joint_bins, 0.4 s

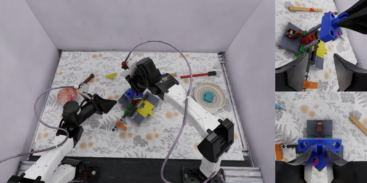R joints 39 111 105 -38 -10 -9, 382 40 214, 44 57 -69, 79 -61 0, 21. L joints -9 64 26 26 31 -40, 310 149 190, 75 -63 -18, -34 -62 71, 51. Camera -5 10 909, 46 2 -89, 2 -100 0

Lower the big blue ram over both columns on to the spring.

128 127 127 129 128 128 0 128 128 128 129 127 127 141
